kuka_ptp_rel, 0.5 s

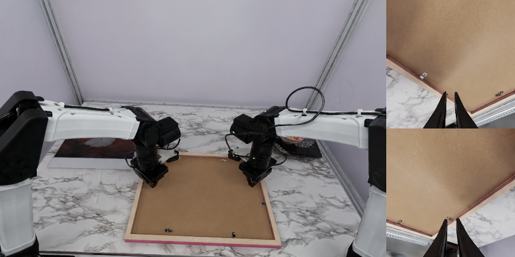R joints 41 108 79 -66 0 0, 249 -189 68, -5 -5 -100, 64 -76 1, 16. L joints -47 110 80 -60 2 -5, 235 135 61, 0 -2 -100, -68 -73 2, 16. Camera -167 24 640, 76 -2 -65, 1 -100 4

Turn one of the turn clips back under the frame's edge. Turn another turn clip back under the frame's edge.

R: PTP_REL {A1 -2.61, A2 11.66, A3 14.01, A4 -1.64, A5 0.12, A6 -22.19}
R: GRIP(15.0)
L: PTP_REL {A1 -9.30, A2 -2.31, A3 -5.08, A4 2.23, A5 -0.69, A6 10.31}
L: GRIP(14.8)
